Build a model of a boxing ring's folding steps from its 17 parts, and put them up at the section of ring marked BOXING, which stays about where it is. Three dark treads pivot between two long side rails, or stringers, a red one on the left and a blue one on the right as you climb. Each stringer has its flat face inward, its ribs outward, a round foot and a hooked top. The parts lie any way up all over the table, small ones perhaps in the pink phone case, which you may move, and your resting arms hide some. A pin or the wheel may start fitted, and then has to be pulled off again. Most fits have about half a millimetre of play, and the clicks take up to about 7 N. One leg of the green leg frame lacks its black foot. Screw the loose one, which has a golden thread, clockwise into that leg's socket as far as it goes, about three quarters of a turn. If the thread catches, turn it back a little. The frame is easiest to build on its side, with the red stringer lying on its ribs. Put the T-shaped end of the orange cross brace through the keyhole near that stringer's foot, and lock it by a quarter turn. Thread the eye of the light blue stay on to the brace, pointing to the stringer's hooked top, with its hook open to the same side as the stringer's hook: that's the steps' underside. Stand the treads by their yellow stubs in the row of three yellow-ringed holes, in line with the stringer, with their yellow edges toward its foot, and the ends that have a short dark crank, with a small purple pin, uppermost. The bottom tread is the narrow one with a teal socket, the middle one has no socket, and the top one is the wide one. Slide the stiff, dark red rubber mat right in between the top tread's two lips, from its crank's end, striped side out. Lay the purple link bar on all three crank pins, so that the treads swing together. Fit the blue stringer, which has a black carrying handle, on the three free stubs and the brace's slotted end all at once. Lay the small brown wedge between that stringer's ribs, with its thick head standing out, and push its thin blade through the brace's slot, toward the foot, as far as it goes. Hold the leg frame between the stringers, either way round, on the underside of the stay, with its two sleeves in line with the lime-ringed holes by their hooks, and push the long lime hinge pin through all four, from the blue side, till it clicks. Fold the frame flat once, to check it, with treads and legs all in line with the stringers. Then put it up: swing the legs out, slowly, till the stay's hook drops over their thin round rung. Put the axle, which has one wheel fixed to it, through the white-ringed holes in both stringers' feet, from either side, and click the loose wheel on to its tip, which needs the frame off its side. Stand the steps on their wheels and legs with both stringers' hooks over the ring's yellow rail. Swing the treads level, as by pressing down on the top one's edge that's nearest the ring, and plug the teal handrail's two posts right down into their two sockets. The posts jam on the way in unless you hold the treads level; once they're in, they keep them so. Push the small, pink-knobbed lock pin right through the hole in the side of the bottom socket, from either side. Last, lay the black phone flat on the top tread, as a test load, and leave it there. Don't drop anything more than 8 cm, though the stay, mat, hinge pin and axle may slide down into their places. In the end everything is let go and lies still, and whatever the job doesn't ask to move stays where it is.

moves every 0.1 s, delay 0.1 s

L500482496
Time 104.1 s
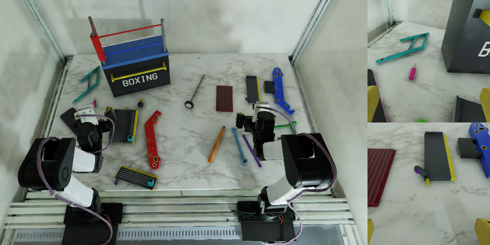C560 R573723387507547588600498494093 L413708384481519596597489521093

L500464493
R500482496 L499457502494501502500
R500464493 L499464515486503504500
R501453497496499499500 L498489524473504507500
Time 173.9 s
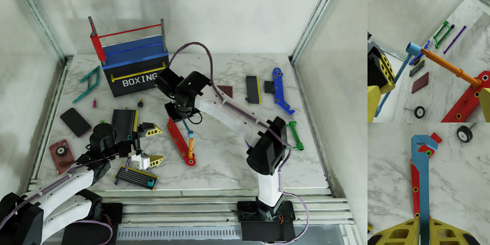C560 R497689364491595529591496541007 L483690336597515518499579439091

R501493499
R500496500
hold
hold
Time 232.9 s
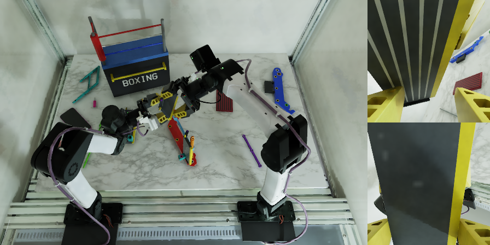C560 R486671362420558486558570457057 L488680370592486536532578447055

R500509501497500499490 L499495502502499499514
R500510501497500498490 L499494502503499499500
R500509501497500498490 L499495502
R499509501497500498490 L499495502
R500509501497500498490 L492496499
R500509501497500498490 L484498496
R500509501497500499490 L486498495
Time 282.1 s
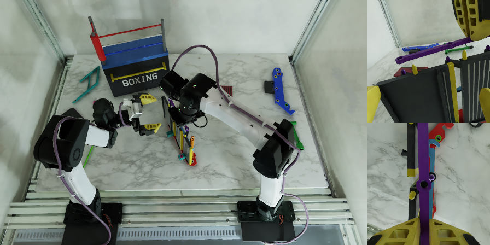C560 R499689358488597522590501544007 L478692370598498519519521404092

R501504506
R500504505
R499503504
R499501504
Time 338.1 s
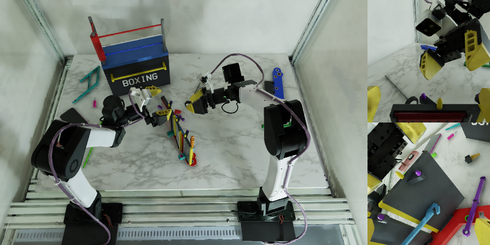C560 R505697383405532495515558580092 L485686380591499542542501409091

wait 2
L492501498
L484501495
L476501490
L470499486
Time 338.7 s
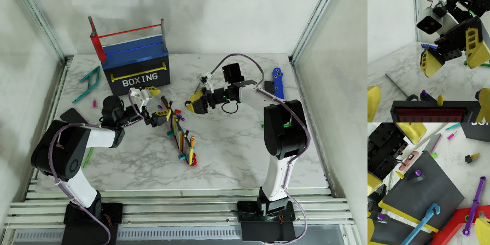C560 R505697383405532495515558580092 L483688380590500544544500410091

L482506474504505503460
L497516464507511506460
L517533453511517510460
L530541448516521512460
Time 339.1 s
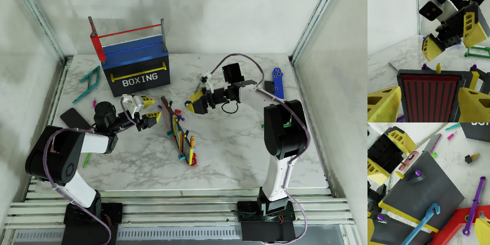C560 R505697383405532495515558580092 L477693374590504544544500410047

L538547441519524513460
L537551438521525513477
L529536451520520509495
L524521465519516505500
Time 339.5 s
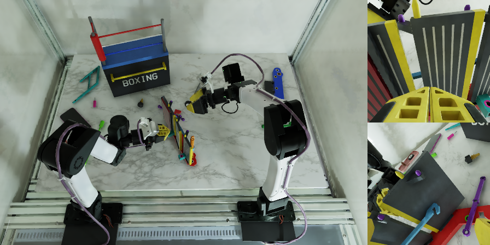C560 R505697383405532495515558580092 L488708359596514526525512404000

L518505484515510501500
L515498494511505499500
L512495502508502498500
L512493506507501498500
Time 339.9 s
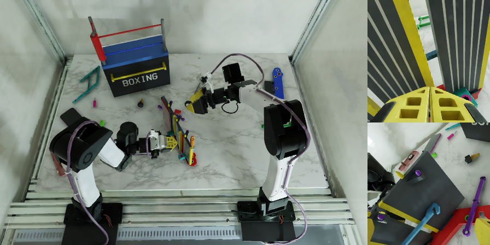C560 R505697383405532495515558580092 L495715349597517514510523403000

L511491508506500497500
L510491508505500497500
L507493507504500498500
L505493506504500498500
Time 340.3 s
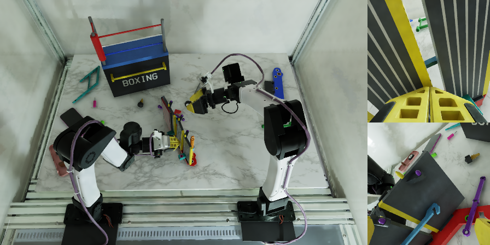C560 R505697383405532495515558580092 L498715350598517514510525404000

L503493505504500498500
L503494504503500498500
L499494503503501498500
L494494502503501498500
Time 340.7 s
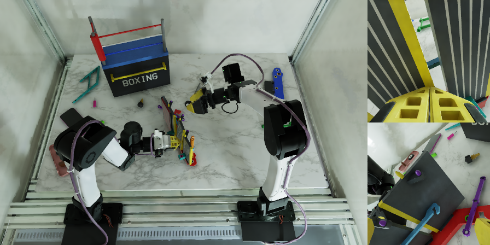C560 R505697383405532495515558580092 L498715350597517515510526404000

L491494500503501498500
L488494498503501498500
L490495496503502498500
L493494493503503498500
L496492493503504498500
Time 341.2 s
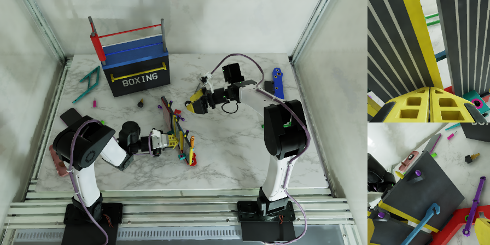C560 R505697383405532495515558580092 L496715352597517517512526404000

L496492493503504498500
L496492493503504498500
L496493493502503498500
L497493494502503498500
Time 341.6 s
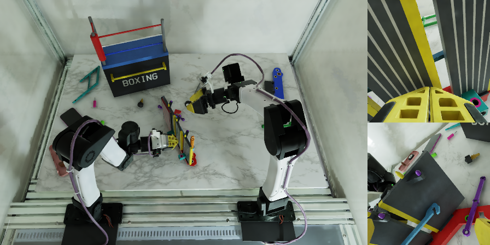C560 R505697383405532495515558580092 L496715351597517516511526404000

L499494496502502498500
L500495499
L500498500
hold
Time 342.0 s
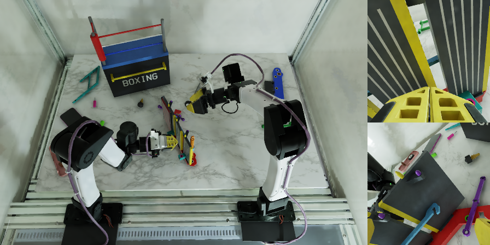C560 R505697383405532495515558580092 L495713350598515514509528404000

hold
hold
hold
L502501501
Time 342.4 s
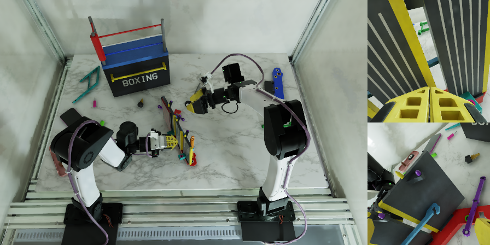C560 R505697383405532495515558580092 L495713350598514514509529405000

L505501501
L507501502
L509501503
L510501505
L512501507
L513501509
L514501511
L511503510498497501500
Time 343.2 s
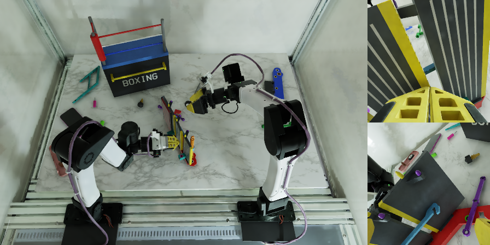C560 R505697383405532495515558580092 L497712349598513512508530405000

L508505509498497501500
L506507509497497501500
L506507508497497501500
L502507507497497501500
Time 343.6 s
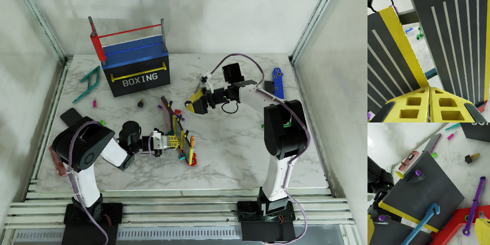C560 R505697383405532495515558580092 L498712349598513512508531405000

L499505507497497501500
L496504505498497501500
L497504504498498501500
L494504503498498501500
L492504502498498501500
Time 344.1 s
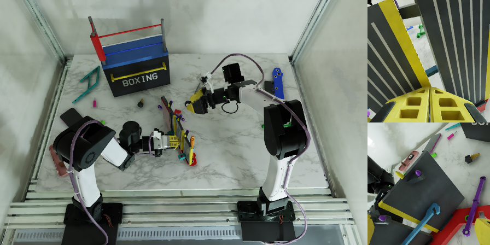C560 R505697383405532495515558580092 L498712350598513513508530405000

L490504500
L491504497
L494503496
L497501496
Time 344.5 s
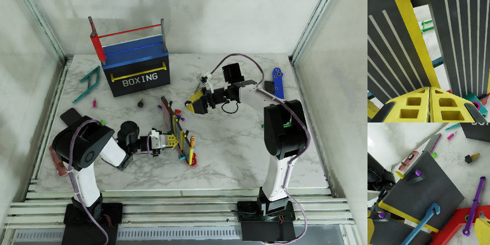C560 R505697383405532495515558580092 L496713351598514515511529405000

L498500496
L498500496
L498500496
L498499497
L499498498
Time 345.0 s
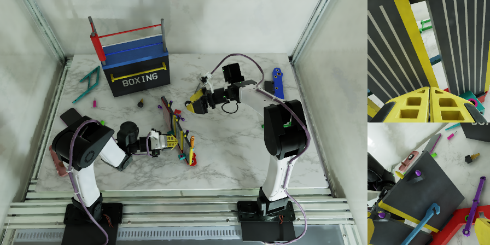C560 R505697383405532495515558580092 L495714350598515515510528404000

L500498499
hold
hold
hold
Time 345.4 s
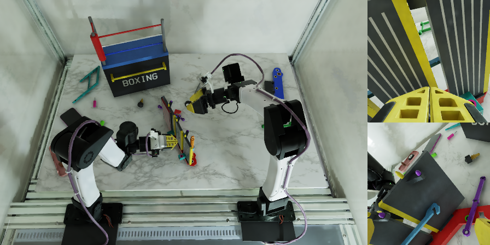C560 R505697383405532495515558580092 L495713350598514514510528405000

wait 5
R503520498509506494460
R505539497518511488460
R508553496526516483460
R507547503534518481478
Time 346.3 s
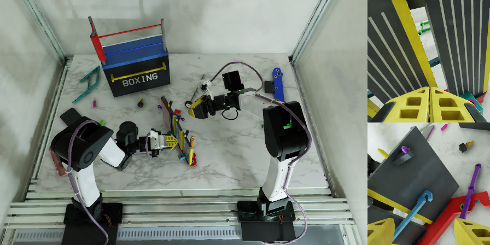C560 R506708379408539499522554581049 L495713350598514514510528405000

R506533514539518483488
R507525521539518485500
R505507525531514490500
R504492525524510495500
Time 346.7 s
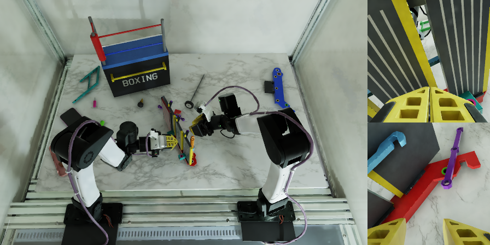C560 R508726374418554519540529587033 L495713350598514514510528404000

R502482524518506499500
R502484517514504500500
R502487512510503500500
R502488509509503500500
